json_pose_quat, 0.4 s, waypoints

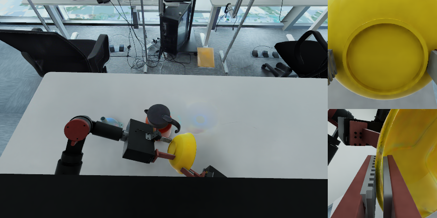R 204 -74 183, 53 82 21, 79 -39 -48, 4. L 277 -20 185, -10 -89 -44, -90 -12 43, 70. Base. Head 0 60. Camera 109 3 734, 52 0 -86, 1 -100 1
{"right": {"position": [0.204, -0.074, 0.183], "rotation": [0.531, -0.611, -0.153, -0.567], "gripper": 0.004}, "left": {"position": [0.277, -0.020, 0.185], "rotation": [0.467, 0.705, -0.473, 0.246], "gripper": 0.070}, "base": [0.000, 0.000, 0.000], "head": [0.000, 1.050]}

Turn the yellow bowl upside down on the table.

{"right": {"position": [0.204, -0.075, 0.182], "rotation": [0.531, -0.611, -0.152, -0.566], "gripper": 0.000}, "left": {"position": [0.277, -0.022, 0.185], "rotation": [0.467, 0.705, -0.474, 0.246], "gripper": 0.064}, "head": [0.000, 1.049]}
